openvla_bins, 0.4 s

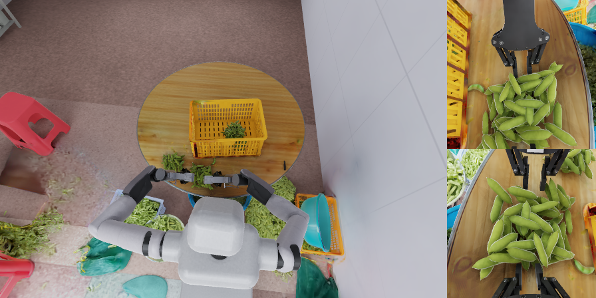R -61 176 1381, -57 9 82, 3 -99 13, 17. L -194 163 1377, 55 13 83, -8 99 -11, 18. Camera 1309, 2 -51 -86

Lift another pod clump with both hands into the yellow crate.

129 119 113 129 127 127 64 131 119 113 128 128 128 64
